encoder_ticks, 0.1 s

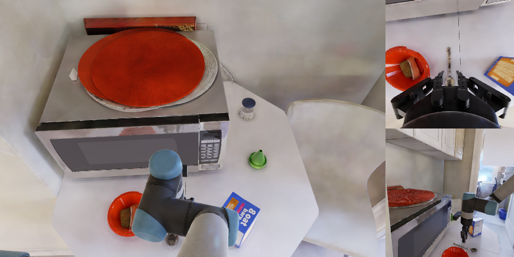R joints -182 -75 128 -142 -90 -11, 448 116 72, 0 0 -100, 14 -99 0, 33. Camera 129 -9 912, 61 11 -78, 18 -98 -1
-27,1189,3507,427,1025,1926,33

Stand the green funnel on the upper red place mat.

-102,1181,3424,542,1052,2070,33
